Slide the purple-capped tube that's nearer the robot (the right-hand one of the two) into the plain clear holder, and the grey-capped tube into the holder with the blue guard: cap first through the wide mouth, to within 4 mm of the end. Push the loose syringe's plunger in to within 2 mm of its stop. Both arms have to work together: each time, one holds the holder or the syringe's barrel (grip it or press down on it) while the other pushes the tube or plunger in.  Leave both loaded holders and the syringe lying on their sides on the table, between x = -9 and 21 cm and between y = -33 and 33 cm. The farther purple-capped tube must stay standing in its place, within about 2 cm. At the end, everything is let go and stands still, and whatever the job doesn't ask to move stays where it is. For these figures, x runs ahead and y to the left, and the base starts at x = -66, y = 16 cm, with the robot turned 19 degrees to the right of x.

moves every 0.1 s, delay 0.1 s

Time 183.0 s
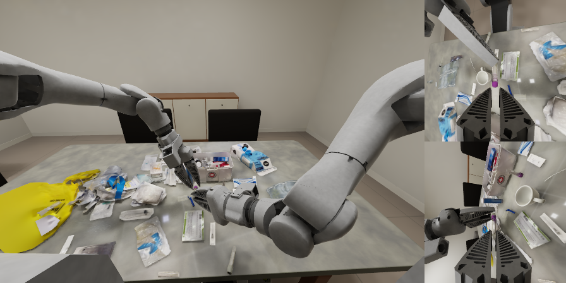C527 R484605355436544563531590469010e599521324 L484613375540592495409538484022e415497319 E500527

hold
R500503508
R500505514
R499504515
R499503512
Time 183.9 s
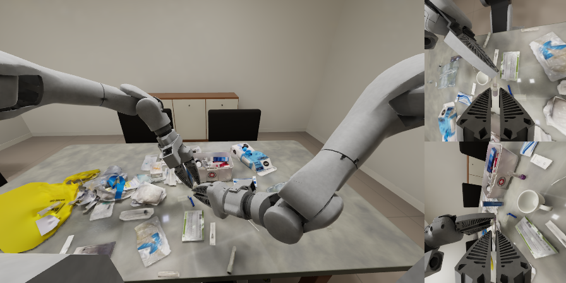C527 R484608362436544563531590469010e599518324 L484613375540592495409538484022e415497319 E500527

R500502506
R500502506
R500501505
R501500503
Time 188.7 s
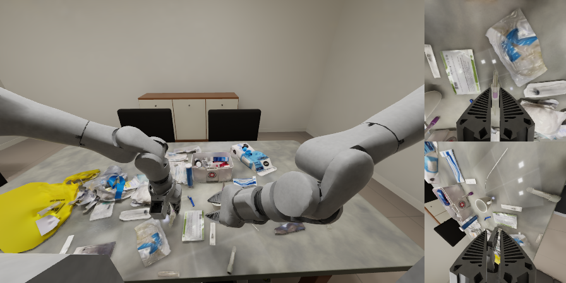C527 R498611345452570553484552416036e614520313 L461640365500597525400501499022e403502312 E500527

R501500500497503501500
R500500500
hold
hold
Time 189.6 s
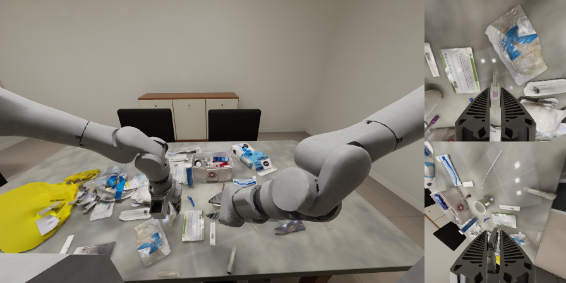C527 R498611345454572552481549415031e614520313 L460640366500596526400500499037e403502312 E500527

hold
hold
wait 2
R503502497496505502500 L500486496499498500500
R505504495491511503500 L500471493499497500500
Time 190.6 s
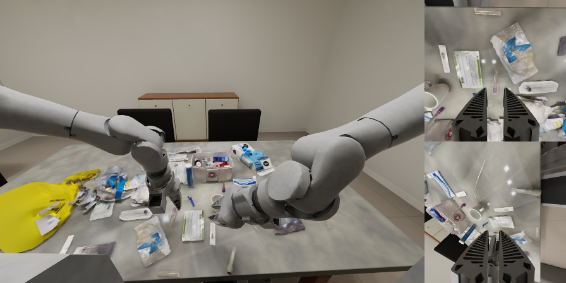C527 R501614342459577549465536414028e613520314 L461631363500597524400502490048e400498308 E500527

R506506495488516504500 L501496510498482496500
R507506495488516503500 L502499510498481496500
R507505496489517502500 L502500510498481496500
R507505495490517502500 L502500509497481496500
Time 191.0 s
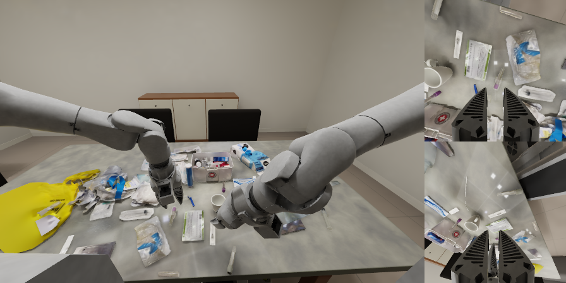C527 R504616339466584543444519419028e612521314 L461628366500598521406507466048e401498309 E500527

R506506494490517502500 L502500509497481497500e510497508
R506507494490517502500 L501500509498481497500e511496509
R506507494490517502500 L502499511498481497500
R507506493490518501500 L503498512498480497500
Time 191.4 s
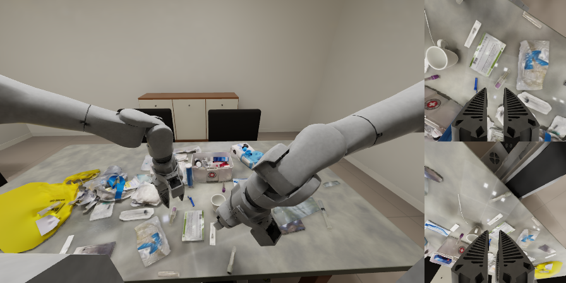C527 R507619337474589537426506433028e611522316 L461629369500599517419510442048e404498312 E500527

R507506494491518501500e493494506 L503499511498481497500
R506507494492518501500e491491507 L502500508497481497500
R507505495492519500500 L501500509497480498500
R508505495493519499500 L501501509497480498500
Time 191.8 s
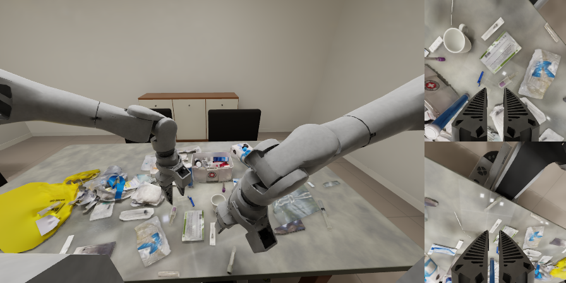C527 R510621333482593531411498455028e609521317 L462628373500599513439510422048e407499314 E500527

R506506495493519500500 L502501508497481498500
R506507492493519500500e487490509 L502501508498481498500e512500509
R507507492493519499500e485485510 L502500509498481498500e513500509
R506504497495518498500 L502499511498481499500
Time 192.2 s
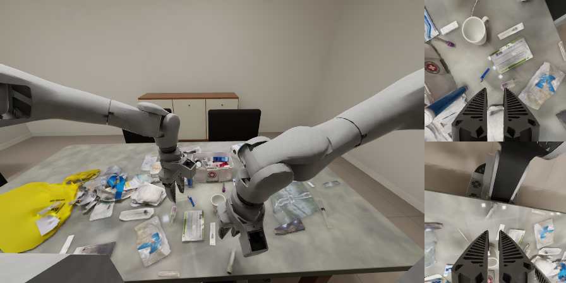C527 R513624330490597524402495481028e605521320 L463628375500600509462508408048e411500318 E500527

R506505496495519498500 L503499512498480499500
R507507493494520498500e484495510 L503501510498480499500
R507507492494519498500e483490509 L502501509498481499500
R504502500498511498500 L501501505498489500500
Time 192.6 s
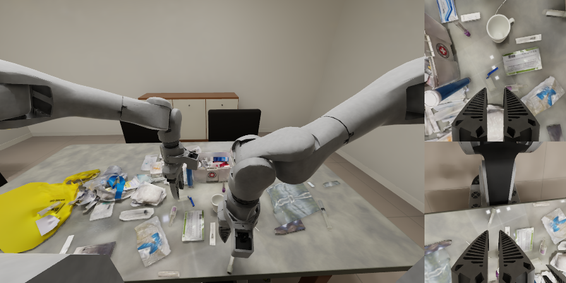C527 R516626327500599516401498512028e599519324 L464627379500600505492505400048e415502321 E500527

R503502500499509498500 L501501505498490500500
R503503497498511499500e487491506 L503500505498487499500
R504505495498511499500e486488506 L502500505499487499500
R504502501500508498500 L501501506498487500500
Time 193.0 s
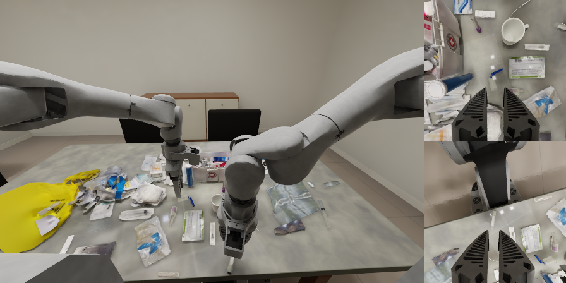C527 R517627325503599513403499524028e595517326 L464627381500600503506503400048e418503323 E500527

R504502500499507498500 L502501507498485500500
R502501499499504499500 L502501505499489500500
Re493485502 L501502502499493500500
Re492481502 L501500502499494500500
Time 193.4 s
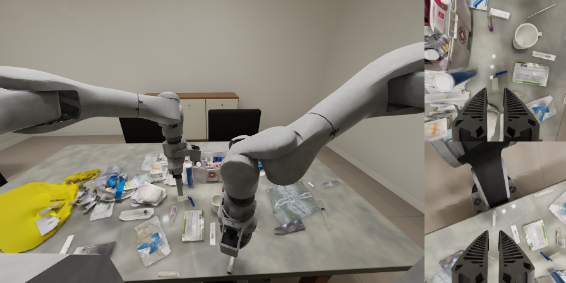C527 R518628324505599511405501532028e592515327 L464627382499600501523501403048e422505325 E500527

R500499504 L501500503499496500500
Le505496501
hold
L502497503
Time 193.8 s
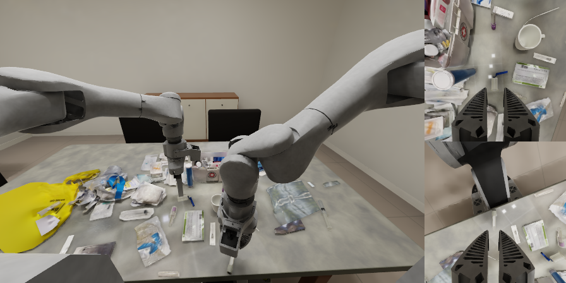C527 R518628325506599512405501532028e590512327 L464628382499600499526499403048e423505326 E500527

L502498502
L502499501
hold
hold
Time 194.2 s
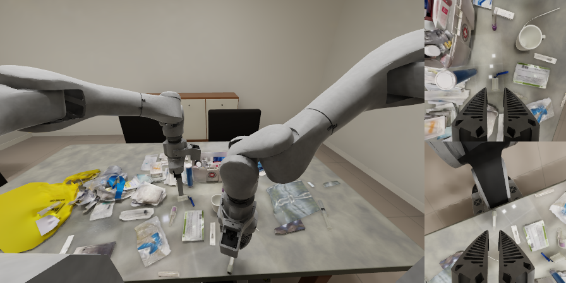C527 R518628325506599512405501532028e590512327 L464627383499600500526500403048e423505326 E500527

hold
hold
R501510501 L501510501
R501519502 L502519501
R499521502 L501523499
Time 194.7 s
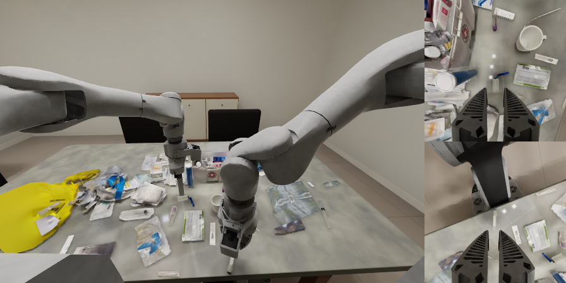C527 R519630326506599512405502532028e590512328 L465629383500600500526500403048e424506326 E500527

R499515501 L500517499
R499512501e496502502 L499514499
R500511502e496501501 L499512500
R501509501 L499511500
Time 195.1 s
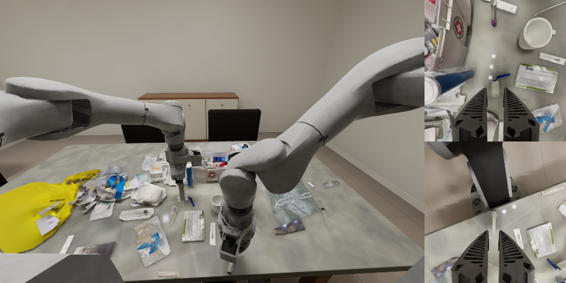C527 R518637326505599512405501532028e589515328 L465635383500600500526500403048e425510327 E500527

R500508501 L499509501
R500508500 L499508501e504499501
R499505501 L499506501e504497501
R499505501 L499504502
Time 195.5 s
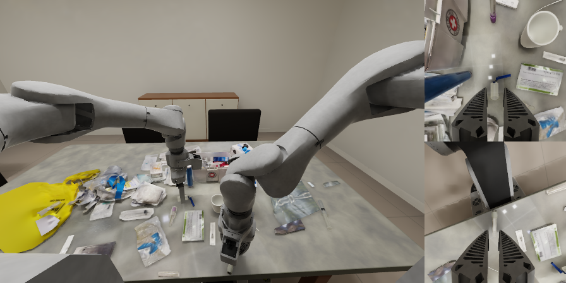C527 R519639327506599512405502532028e588516329 L465639383500600499526499403048e426511328 E500527

R499506502 L499505502
R500505501 L498506500
R499503501 L498504499
L498502499
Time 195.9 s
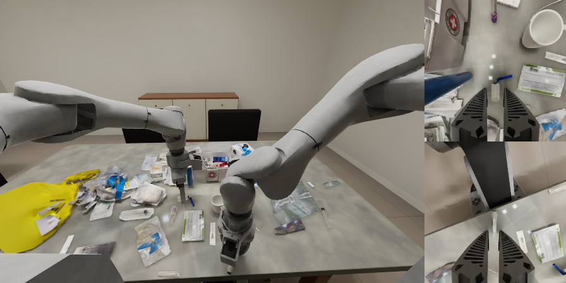C527 R519641327506599512405502532028e588517329 L466640383500600500526500403048e426511328 E500527

L498502500
L498502500
L499501500
L499501499
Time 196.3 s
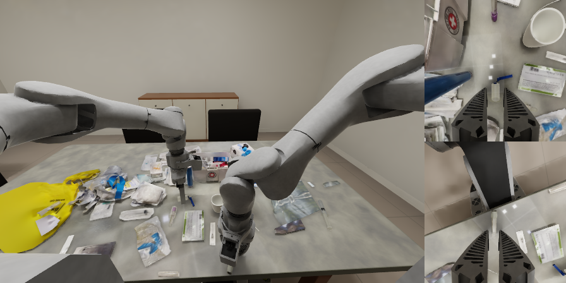C527 R519641327506599512405502532028e587517329 L465640383500600500526500403048e426511328 E500527

hold
R500500500500500500492 L499500500501500500492
R500500500500500500492 L499500500501500500492
R500500500500500500485 L500500499500499500484
R500500500500500500487 L500499500500499500484
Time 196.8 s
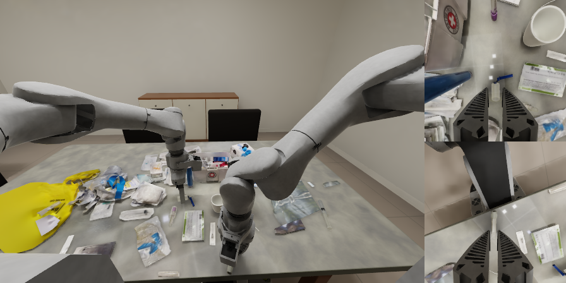C527 R519641327506599512405502532014e587518329 L465641383499600500526500403034e426512328 E500527

R500500500500500500490 L500499500500500500484
R500500500500500500492 L500499500500500500485
R500500500500500500495 L500500500500500500486
R500500500500500500495 L500500500500500500486
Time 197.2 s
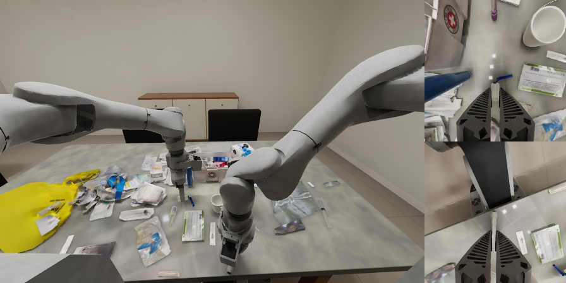C527 R519641327506599512405502532010e587518329 L465641383499600500526500403022e426512328 E500527

L500500500500500500492
L500500500500500500492
R499481501500498502490 L503480497500502500492
R498462502500497503490 L505461494501504499490
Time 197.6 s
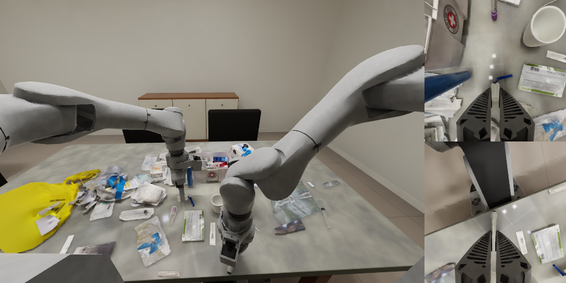C527 R519641327505599512405501531010e589517328 L465640383500600500526500403022e425511327 E500527

R498459512500494507490 L512459486503509498490
R500468521500491510490 L517467479505513498490
R500477528501489512490 L521476475506516498490
R499481531501489513490 L521481476506516498490
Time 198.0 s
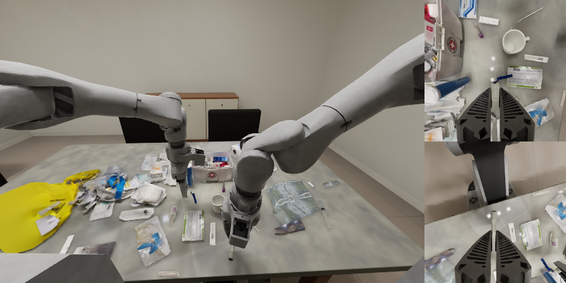C527 R518628332494599512403491521010e601509321 L471627376502600504512504401022e420502324 E500527

R500486524501493510490 L515487483504512498490
R500485525502492510490 L517488485505513498490
R499484529502489512490 L522487482507517499490
R501488521501493509490 L516491487505512499490e498486494
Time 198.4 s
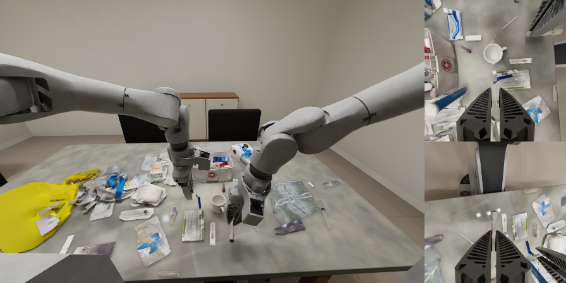C527 R517623342477597511403476507010e614508311 L478621368506599510493510401022e415498320 E500527

R502488522502493509490 L517491488505512499490e500486495
R499485528503489513490 L523487486507516499490
R501483534504488515490 L529486483509520499490
R502484533504489514490 L528488485509520499490
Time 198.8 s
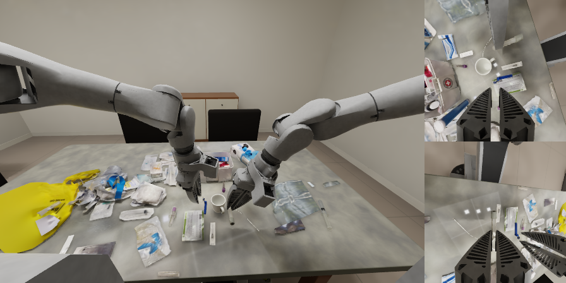C527 R516618353460591511408460492010e620511305 L486618362509598516473518405022e415493318 E500527

R501484532505489514490 L528490487509520500490
R501485532506489515490e502519499 L528491489509520501490
R502485531506490515490e500521502 L528492491509520501490
R503488529505490514490 L528493492509519501490
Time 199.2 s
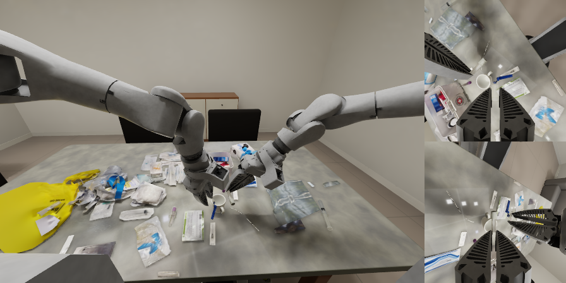C527 R515609369438577510424442471010e621517305 L498614357515596525447529421022e418489318 E500527

R502488529506491514490 L529495495509519501490
R500488530507491514490 L529496497509520502490
R500491522506493512490 L529497499510519503490
R501494516505495510490 L529498501510519503490
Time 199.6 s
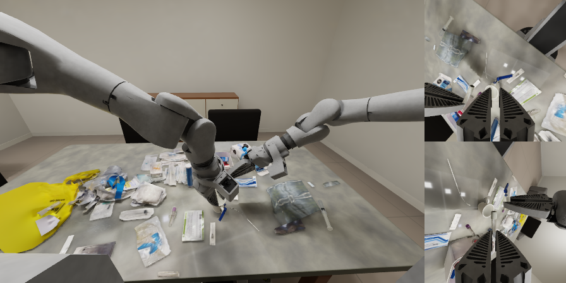C527 R516605379424565508438433458010e619523307 L508612356519593532430536438022e424486319 E500527

R501497506504497506490 L528500503510518503490
R501499500502499502490 L525500505509516503490
R500498497 L518500505507512502490
R500498498 L515501505505509502490e512500503
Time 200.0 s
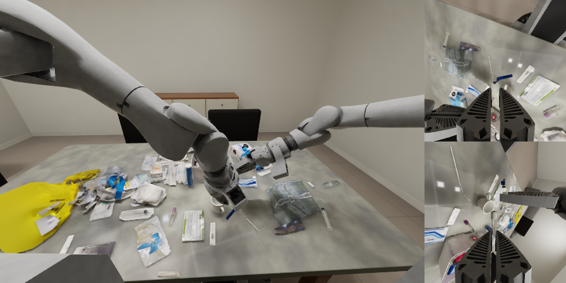C527 R517604381420559507445431453010e619525307 L518612357524589539416539462022e434483321 E500527

R500499499 L513501505505508501490
R500499499 L511502503504507501490
L509502502503506501490
R501499499 L510500503503506501490
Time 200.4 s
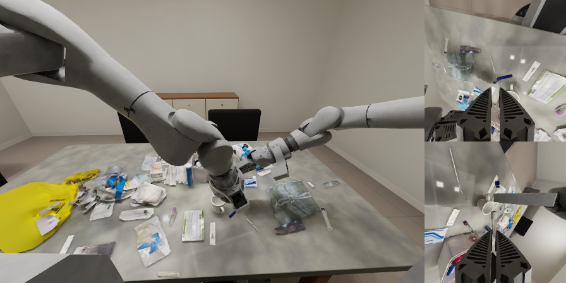C527 R517604380420559507445431453010e619526307 L522613359526587541413539471022e437483322 E500527

L507500503502504501490
R501499500 L507499503502504501490
R501500500 L507500503503504501490
L507500503503504501490
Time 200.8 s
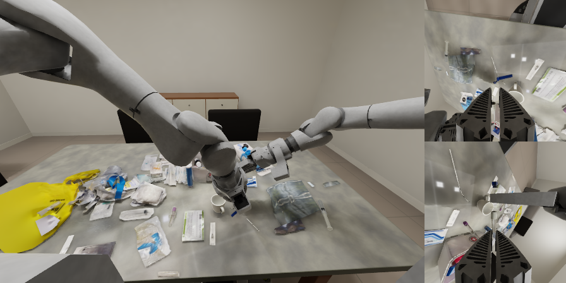C527 R517604380420559507445431453010e620526306 L524613360527587542411539477022e440482322 E500527

L505500503502503500490
L503499503
L502499501
L502499501
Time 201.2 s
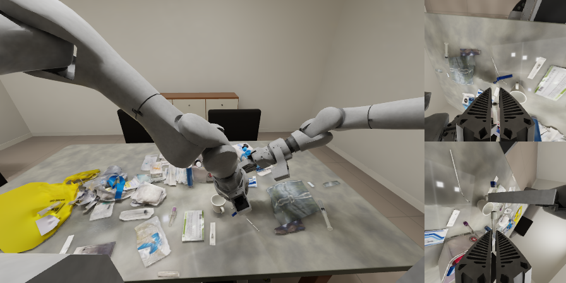C527 R517605380420559508445431453010e620526306 L525613360527586543410538480022e442482322 E500527

L502499501
hold
hold
hold
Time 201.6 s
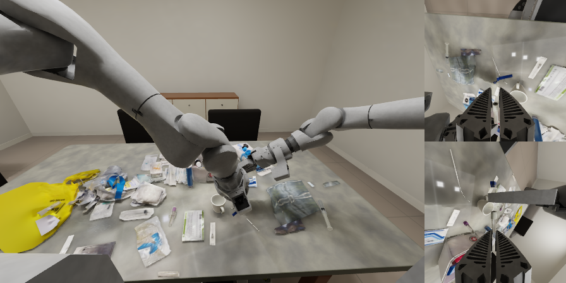C527 R517605380420559508445431453010e620526306 L526613360528586543410539480022e442482322 E500527

hold
R501501499
R502502497
R503502497
R503502497
R501501497
R501500496
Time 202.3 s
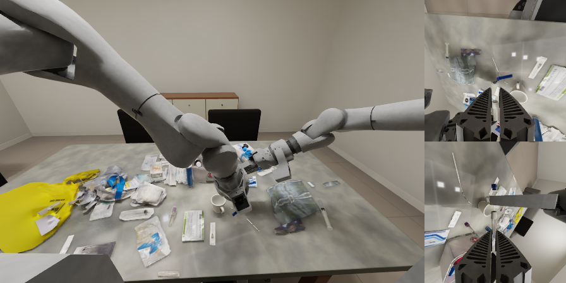C527 R518605379420559508445431453010e621526305 L526613360528586543410539481022e442482322 E500527

R501501497
R501501497
R501501496
R502502496
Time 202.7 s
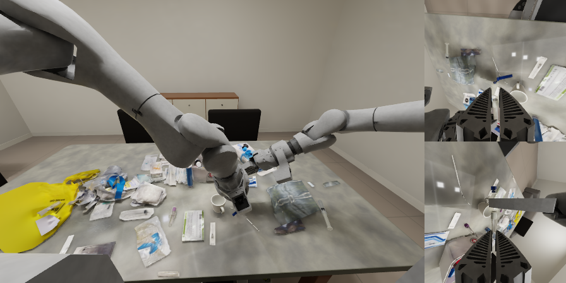C527 R518606377420559508445431453010e622526304 L526613360528586543410539481022e442482322 E500527

R502501498
R501501498
hold
hold
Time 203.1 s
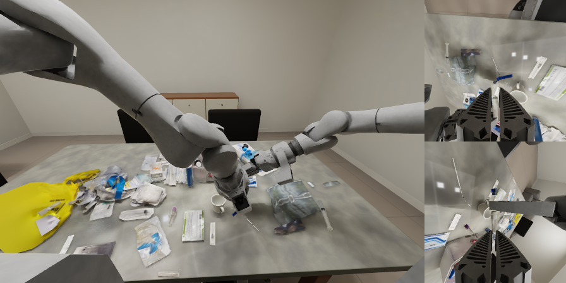C527 R519606376420559508445431453010e623526302 L526613360528586543410539481022e442482322 E500527

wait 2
R503502493
R505505487
R505504488
R504503490
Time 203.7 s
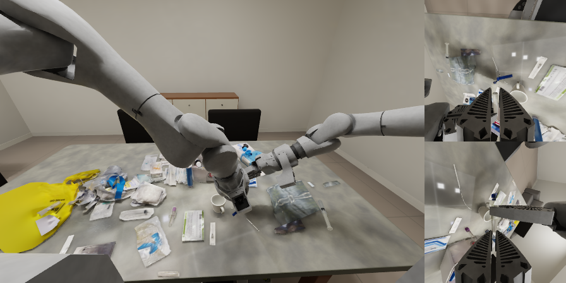C527 R520608373420559508445431453010e624527300 L526613360528586543410539481022e442482322 E500527

R503502492
R502502493
R502502494
R502502494
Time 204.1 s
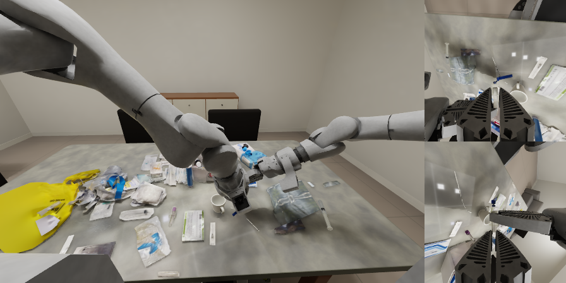C527 R521609370420559508445431453010e626527297 L526613360528586543410539481022e442482322 E500527

R503502494
R503502494
R502501496
R501501497
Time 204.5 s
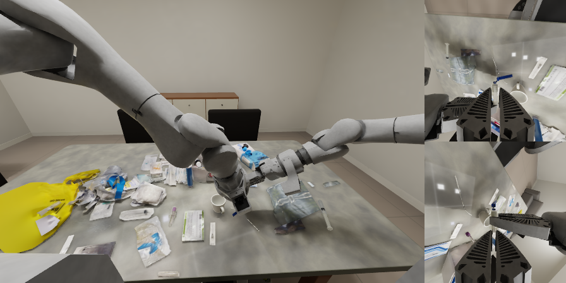C527 R522609368420559508445431452010e627528295 L526613360528586543410539481022e442482322 E500527

R500501498
R500501498
R500501498
R500501498
R500501498
R500501498
R500501498
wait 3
R500501499500500500528
R500501499500500500528
R500500500500500501523
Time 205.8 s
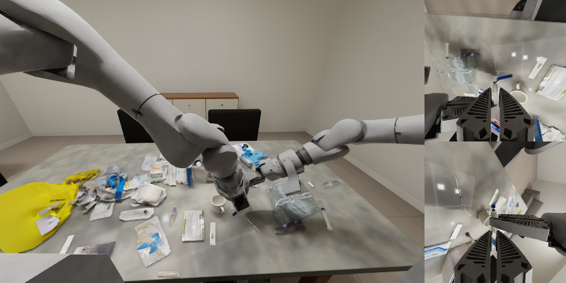C527 R522610367420559508445431453033e627528295 L526613361528586544410539480022e442482322 E500527

R500499502500500501505
R500498503
R500498503
R499498502
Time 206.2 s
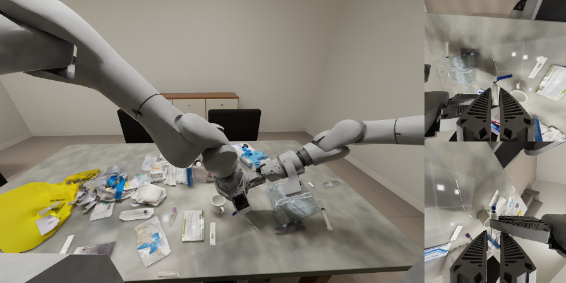C527 R523610367420559507445431453036e627528295 L526613361528586544410539480022e442482322 E500527

R508490508500500500500 L498510493498503507490
R516481514500501499500 L497521488495507514490
R527483514497503495500 L497525484493509516490
R534489509495504492500 L497525484493509516490
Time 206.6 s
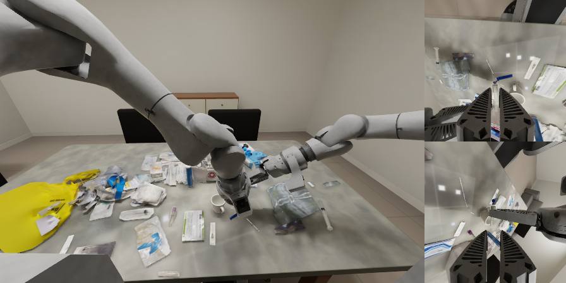C527 R527607370421560508443431454036e627526295 L525618358520590539405527485022e448482323 E500527

R522493505497503495500 L498516489496506509490
R522497502496503495500 L499515489495505507490
R531503499493505492500 L497518488494505509490
R532503498493506491500 L497518489494505510490
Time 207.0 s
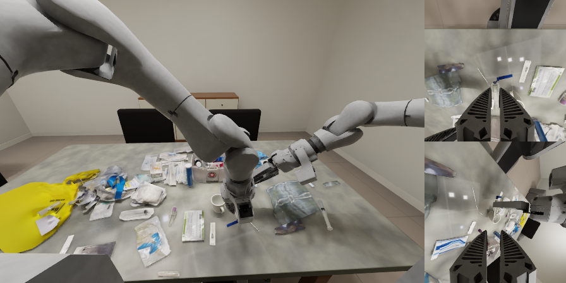C527 R540606371428569507434435463036e627523296 L524626354508595530401510493022e457484323 E500527

R532503498494506491500 L498519489492505508490
R535504498493506491500 L499520490489504506490
R533503498494506491500 L499519491490503504490
R532503498494506491500 L498519494489501502490
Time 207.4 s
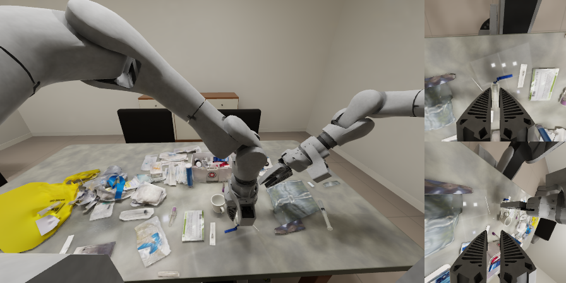C527 R553609370439579506423442474036e627520296 L524632352501598519400502498022e462489325 E500527

R534503498494507491500 L498520494487500501490
R532503498494507491500 L498518496488499501490
R531503498495507491500 L499514496491499501490
R534503498495507490500 L500510496493500500490
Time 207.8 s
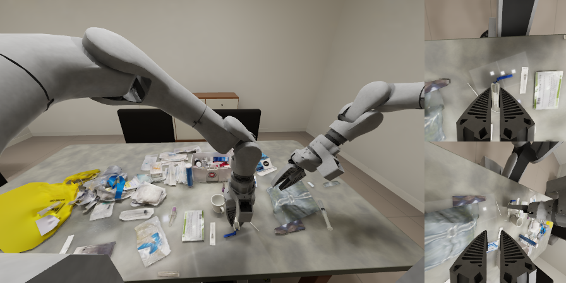C527 R565611369449586505415450485036e627517296 L523638351500600506400500498022e462495327 E500527

R532502498495506491500e498485502 L500508495495500500490
R531502498496507491500e498483502 L499505495497500500490
R533500501497508490500 L499502496
R530499504498507491500 L500501497
